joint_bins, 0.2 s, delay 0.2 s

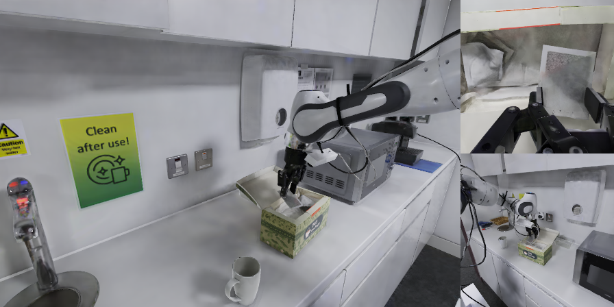R joints 11 7 -9 -109 8 121 -7, 609 43 167, 7 8 -99, -9 99 7, 52. Camera 148 650 552, 75 -58 -31, -61 -79 0

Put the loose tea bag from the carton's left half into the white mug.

130 120 133 116 138 140 112 111
